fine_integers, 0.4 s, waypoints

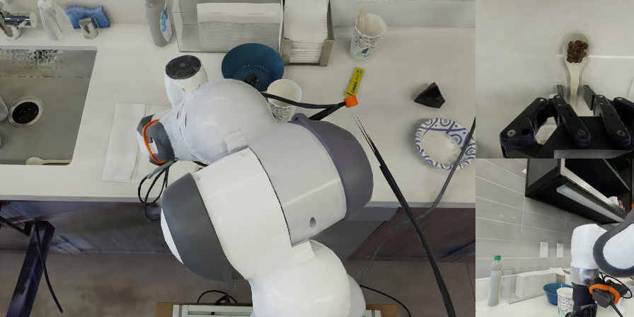R 449 194 14, -1 -3 -100, -1 100 -3, 33. Camera -38 85 954, 45 2 -89, 2 -100 -1
44892,19418,1449,80,-31340,537,3274

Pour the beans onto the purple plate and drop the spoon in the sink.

44836,19525,1434,93,-31374,92,3251
